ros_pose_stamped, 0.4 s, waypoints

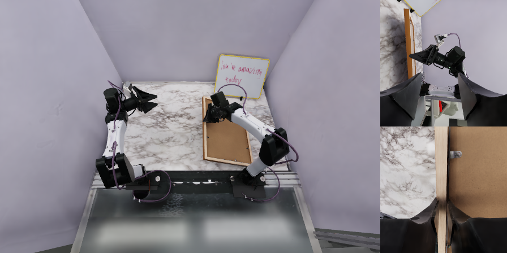R 320 -64 151, 46 37 -81, -3 -90 -43, 15. L 328 214 326, 61 -78 -12, 2 -13 99, 60. Camera -187 38 959, 49 -1 -87, 0 -100 1
right_pose: {position: {x: 0.3199, y: -0.0643, z: 0.1511}, orientation: {x: -0.949, y: 0.064, z: -0.228, w: 0.211}}
right_gripper: {position: 0.0145}
left_pose: {position: {x: 0.3278, y: 0.2139, z: 0.3261}, orientation: {x: 0.715, y: 0.219, z: 0.237, w: 0.621}}
left_gripper: {position: 0.0596}

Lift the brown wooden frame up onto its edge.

right_pose: {position: {x: 0.3258, y: -0.0475, z: 0.2299}, orientation: {x: -0.907, y: 0.086, z: -0.231, w: 0.341}}
right_gripper: {position: 0.0000}
left_pose: {position: {x: 0.3277, y: 0.2139, z: 0.3259}, orientation: {x: 0.714, y: 0.219, z: 0.236, w: 0.621}}
left_gripper: {position: 0.0601}
